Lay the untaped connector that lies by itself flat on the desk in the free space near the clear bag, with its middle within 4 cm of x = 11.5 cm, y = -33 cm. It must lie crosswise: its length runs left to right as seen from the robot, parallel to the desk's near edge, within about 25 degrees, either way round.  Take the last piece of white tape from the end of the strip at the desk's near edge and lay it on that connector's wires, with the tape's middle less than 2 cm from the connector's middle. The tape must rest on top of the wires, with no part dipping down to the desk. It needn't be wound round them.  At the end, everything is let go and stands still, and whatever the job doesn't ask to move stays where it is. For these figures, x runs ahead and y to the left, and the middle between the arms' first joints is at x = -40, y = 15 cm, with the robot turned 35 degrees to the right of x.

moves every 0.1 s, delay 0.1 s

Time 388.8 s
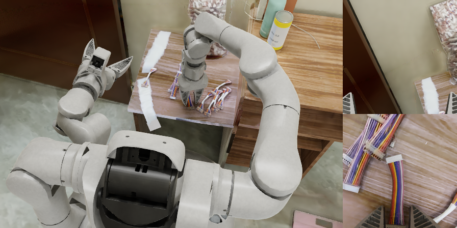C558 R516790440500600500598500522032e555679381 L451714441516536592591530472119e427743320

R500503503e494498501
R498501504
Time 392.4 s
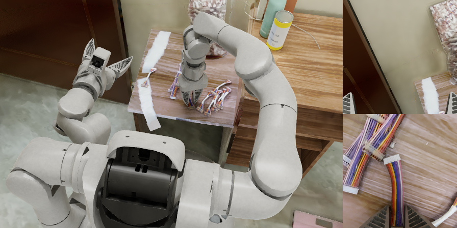C558 R516791441500600499598500522017e553678381 L451714441516536592591530472119e427743320

R500497501
R500492501
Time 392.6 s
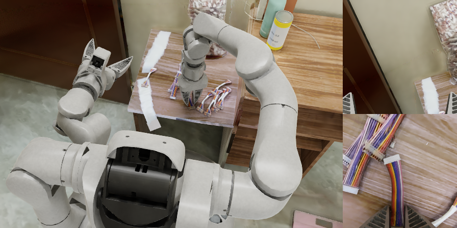C558 R516791441500600500598500522017e554678381 L451714441516536592591530472119e427743320

R500486502
R499481504
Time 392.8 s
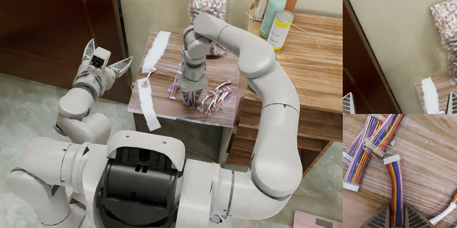C558 R516789440501600500598500522017e555677381 L451714441516536592591530472119e427743320

R499481504
R499482503
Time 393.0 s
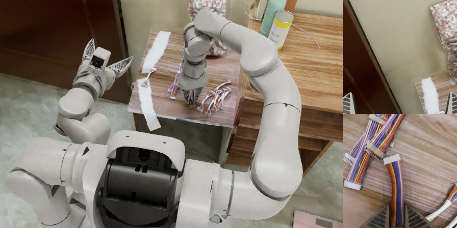C558 R516786440501600500598499522017e556675381 L451714441516536592591530472119e427743320

R499488502
R499494502
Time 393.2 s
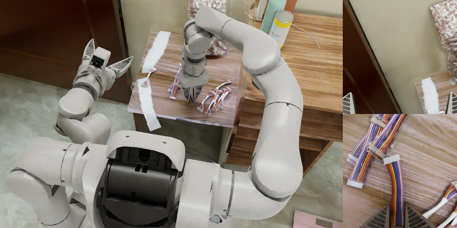C558 R516783440501600500598499522017e557673381 L451714441516536592591530472119e427743320

R498497502
R498498503
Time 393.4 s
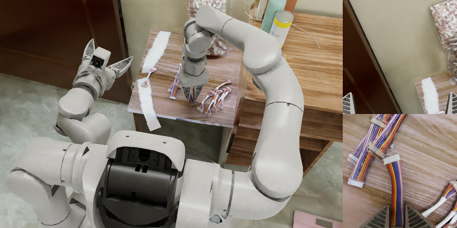C558 R517783440501600500598499522017e557673381 L451714441516536592591530472119e427743320

R498498503
R498498502
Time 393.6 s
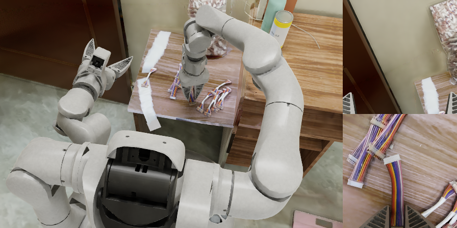C558 R517783441501600500598499522017e557673382 L451714441516536592591530472119e427743320

R499499501
hold
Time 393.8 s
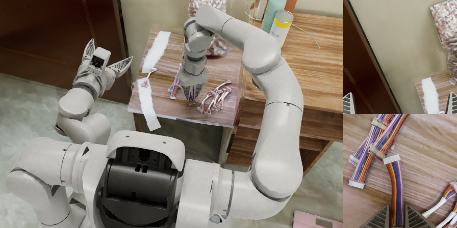C558 R516783441500600500598500522017e557673382 L451714441516536592591530472119e427743320

hold
hold
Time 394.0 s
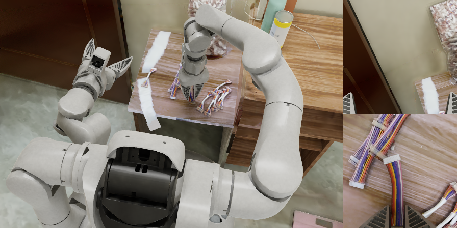C558 R516782441500600500598500522017e557673382 L451714441516536592591530472119e427743320

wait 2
R504496506500496499490
R509492511500491498490
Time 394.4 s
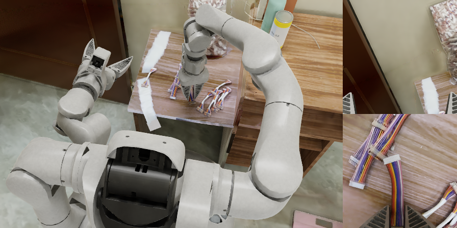C558 R517782442501600501597499523017e556673382 L451714441516536592591530472119e427743320

R512492514500488497490
R513493515501486496490
